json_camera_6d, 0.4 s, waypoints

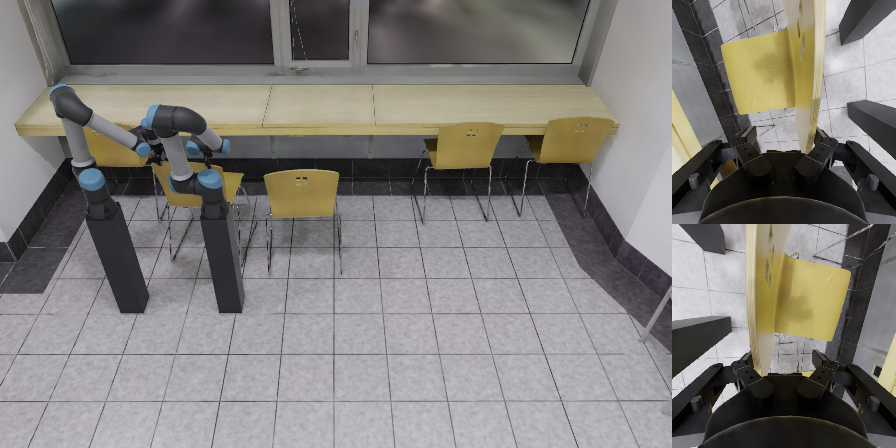R -723 -357 3139, 2 59 80, -6 -80 59, 85. L -1000 -377 3158, 2 57 82, -24 80 -55, 85. Camera 1819, 0 -77 -64
{"right": {"position": [-0.723, -0.357, 3.139], "rotation": [-0.998, 0.057, -0.022, -0.059, -0.803, 0.593], "gripper": 0.085}, "left": {"position": [-1.000, -0.377, 3.158], "rotation": [0.970, 0.188, -0.154, -0.242, 0.800, -0.549], "gripper": 0.085}}

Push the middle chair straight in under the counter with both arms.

{"right": {"position": [-0.719, -0.379, 3.164], "rotation": [-0.998, 0.062, -0.016, -0.060, -0.813, 0.579], "gripper": 0.085}, "left": {"position": [-0.995, -0.399, 3.183], "rotation": [0.972, 0.177, -0.151, -0.232, 0.808, -0.541], "gripper": 0.085}}
